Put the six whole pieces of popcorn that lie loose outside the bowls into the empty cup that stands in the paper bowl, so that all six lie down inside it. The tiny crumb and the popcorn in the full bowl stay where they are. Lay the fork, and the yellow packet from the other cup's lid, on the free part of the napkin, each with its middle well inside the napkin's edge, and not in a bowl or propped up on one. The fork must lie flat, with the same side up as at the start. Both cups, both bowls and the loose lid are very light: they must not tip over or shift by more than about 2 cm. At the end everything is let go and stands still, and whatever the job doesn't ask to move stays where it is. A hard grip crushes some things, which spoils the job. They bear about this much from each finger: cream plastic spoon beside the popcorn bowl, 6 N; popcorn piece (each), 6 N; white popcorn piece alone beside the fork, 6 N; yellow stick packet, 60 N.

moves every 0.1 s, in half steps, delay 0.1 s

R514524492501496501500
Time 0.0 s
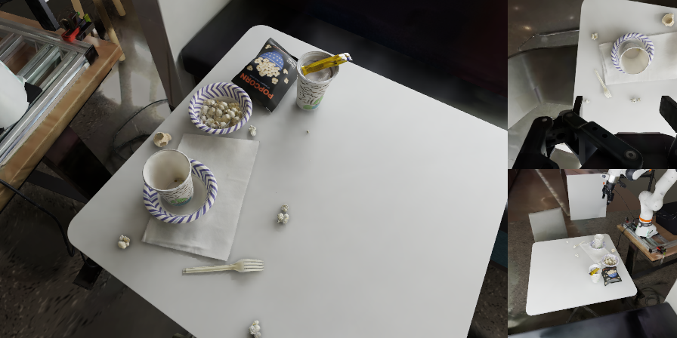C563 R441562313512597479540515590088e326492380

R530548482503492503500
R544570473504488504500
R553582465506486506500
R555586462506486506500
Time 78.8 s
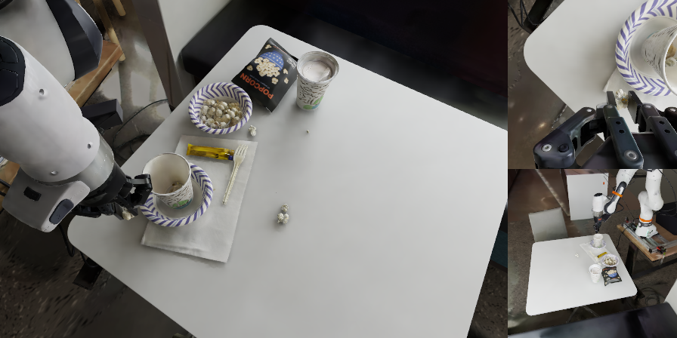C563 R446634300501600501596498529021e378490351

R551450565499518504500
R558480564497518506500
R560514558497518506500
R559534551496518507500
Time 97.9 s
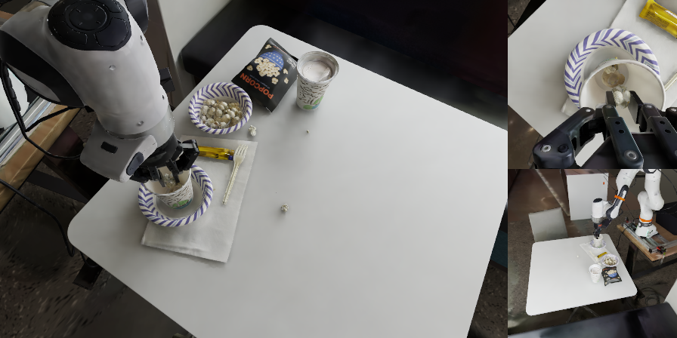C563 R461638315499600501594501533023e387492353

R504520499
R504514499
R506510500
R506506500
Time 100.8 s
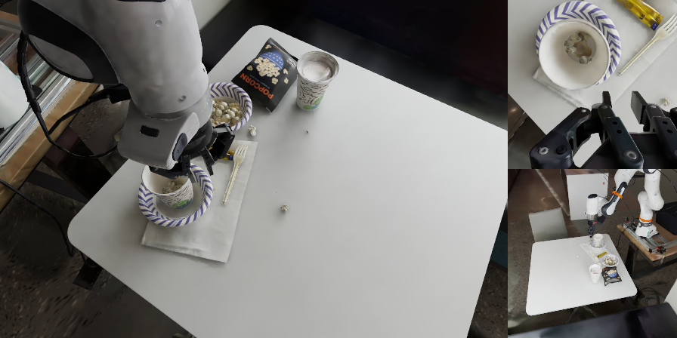C563 R479627312503600498589498546030e389494353

R575532491503486506500
R578536491503486506506
R582538492504486504506
R592540491504484504500
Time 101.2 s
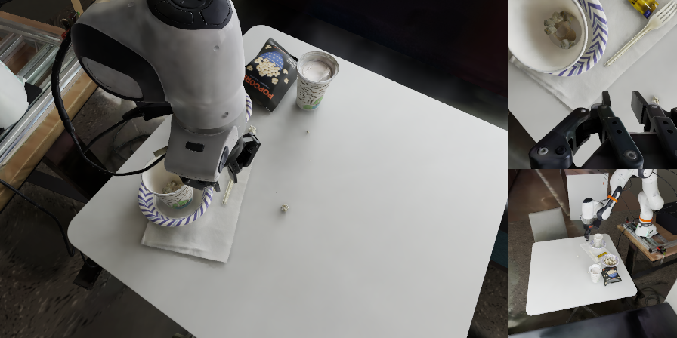C563 R489632310502600498585499553033e399499350

R574532495504488504500
R576536492506488506500
R581540491506486506500
R589542491504484504500
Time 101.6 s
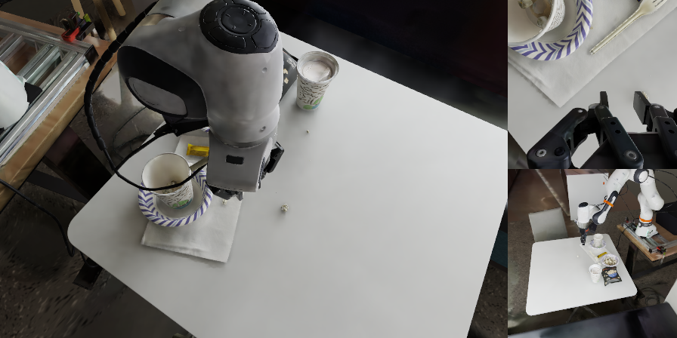C563 R499637309502600498581500559036e407506348

R575534493504488504500
R569534493504488504500
R562530495504490504500
R559524495504490504500
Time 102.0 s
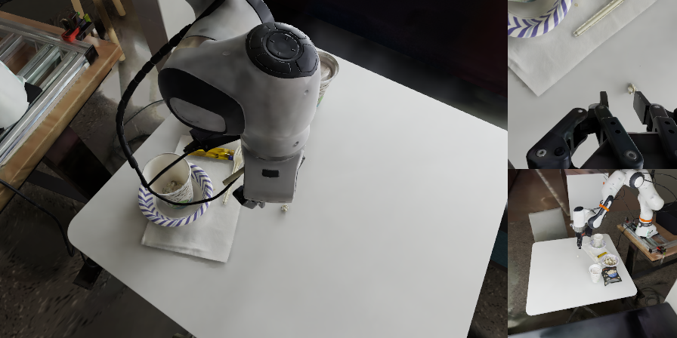C563 R508642308501600498577500564036e414514346

R552522496503492503500
R545518497503492503500
R535514499503494503500
R528510500504494504500
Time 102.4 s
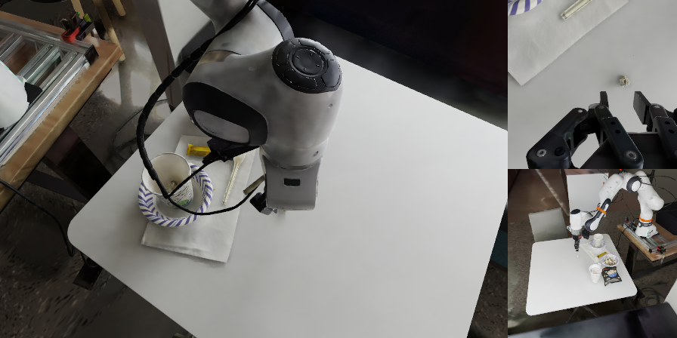C563 R514646307502600499575500566036e418519344

R527508502504494504500
R527508502504494504500
R527508502501496504500
R527510502501496504500
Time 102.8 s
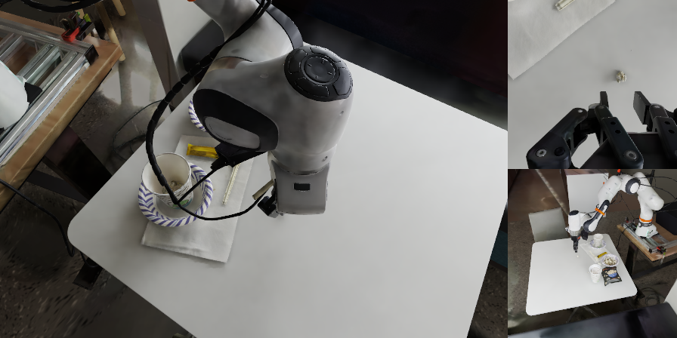C563 R517647306502600499573499568036e420522343

R523508503501496504500
R516506504501496504500
R513502504
R508500506
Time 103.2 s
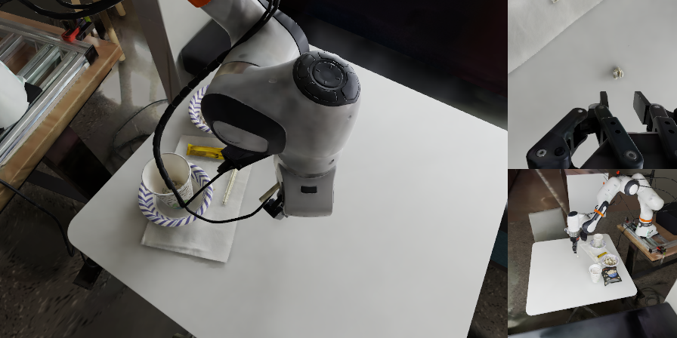C563 R519648306502600499573499569036e421524343

R508498506
R506498506
R507500504
R506500503
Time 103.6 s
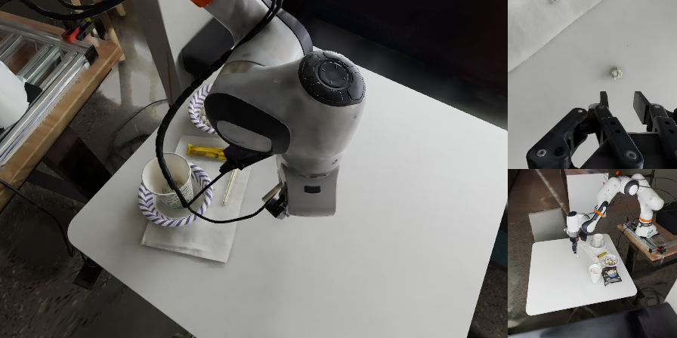C563 R520648306501600500572500569036e421525343

R504502501
hold
hold
hold
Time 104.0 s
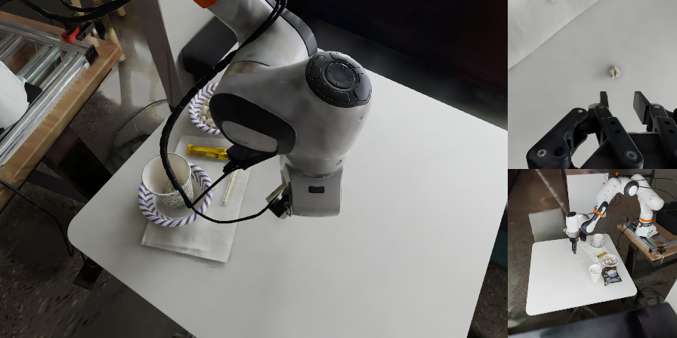C563 R520648306500600500572500570036e422526343

hold
hold
hold
R496498499
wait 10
R491514511
R484530521
R484528521
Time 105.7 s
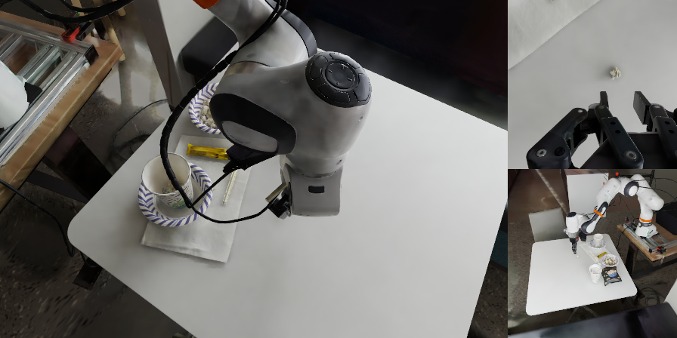C563 R520649307499600500572501570036e422526343

R487534518
R493534513
R496536510
R500530506
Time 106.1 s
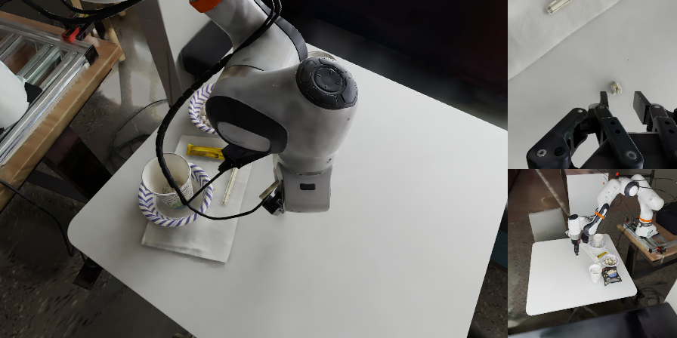C563 R517653310498600500571501571036e422526344

R504530501
R507528499
R509530497
R510532499
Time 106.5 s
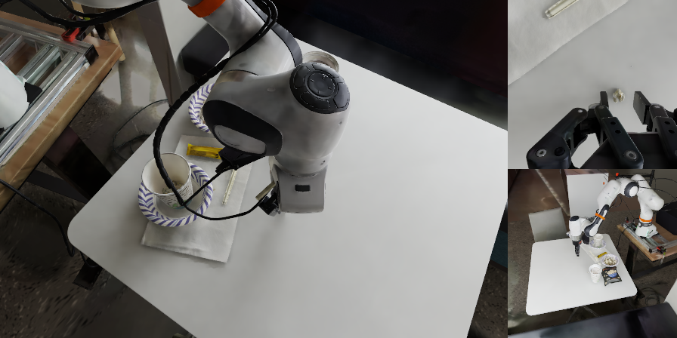C563 R516656310498600500571501571036e423527344

R509532497
R510532496
R510526496
R510520496
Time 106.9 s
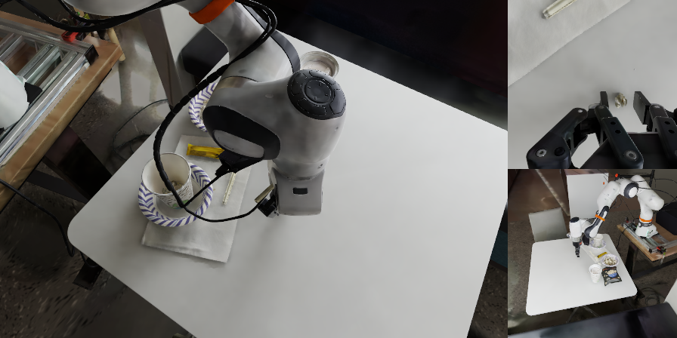C563 R515659310498600500571501571036e423528344

R511514497
R513512496
R513512496
R513512496
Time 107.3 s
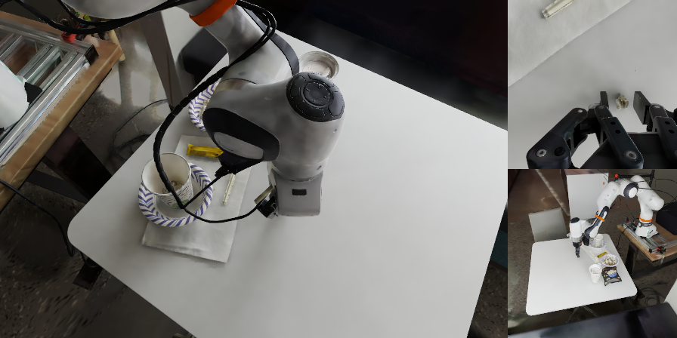C563 R515660310498600500571501571036e424528344

R511512497
R509510497
R507506499
R507500499
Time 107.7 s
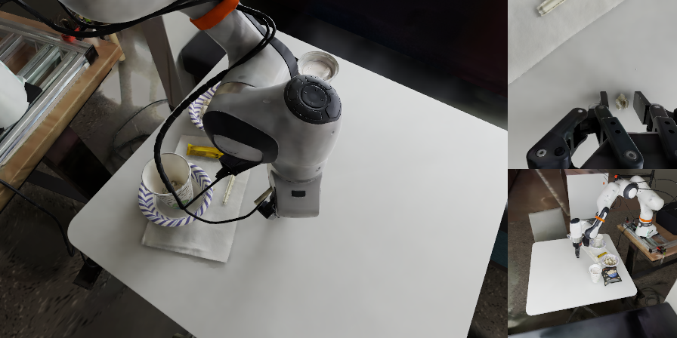C563 R516661310500600499572501570036e424529344

R506498500
R504496499
hold
hold
